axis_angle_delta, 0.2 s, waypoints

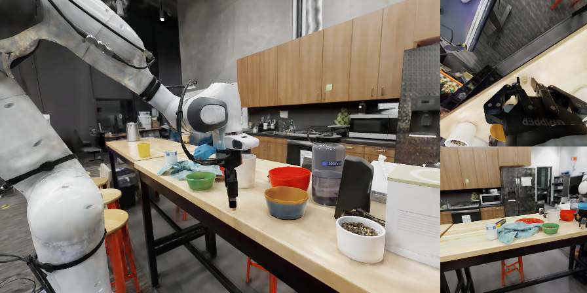R 351 -179 27, 1 -1 -100, 84 55 0, 35. Camera -179 -478 294, 84 52 -16, 52 -85 -6

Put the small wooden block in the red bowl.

position: 0.2 -0.2 -1.4; rotation: 0.71 0.67 -0.19 0.8; gripper: 3.5
